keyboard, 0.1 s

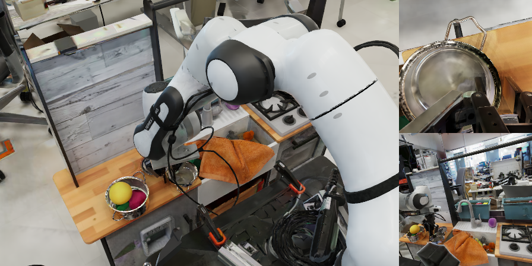R -96 967 723, 5 99 -11, -94 1 -35, 28. Camera 992, 0 72 69, 100 0 0

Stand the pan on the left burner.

-
